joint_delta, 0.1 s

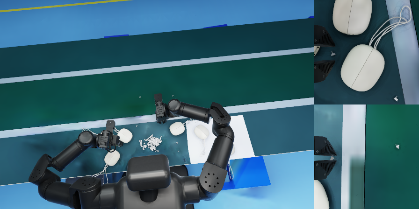R joints -76 -37 94 -94 -154 27 -71, 415 -98 42, 0 0 -100, 1 -100 0, 9. L joints -34 67 -52 -124 145 48 82, 289 214 47, 0 -1 -100, -18 -98 1, 28. Camera 51 -48 1270, 37 -2 -93, -11 -99 -2

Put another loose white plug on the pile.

R497500503500499499502491 L502505492492489494490499
